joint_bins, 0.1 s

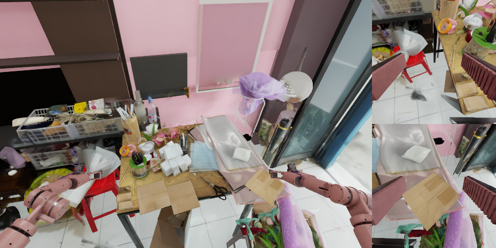R joints -102 83 115 -98 32 45 -17, 578 -450 180, 74 2 -67, 3 -100 1, 81. L joints -80 -98 94 -100 18 42 -25, 575 452 179, 75 1 -66, 2 -100 1, 81. Torso joints 352. Base. Camera 57 0 899, 78 0 -63, 0 -100 0

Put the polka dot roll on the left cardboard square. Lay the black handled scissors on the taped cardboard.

128 128 128 128 128 128 128 255 128 128 128 128 128 128 128 255 128 132 129 128
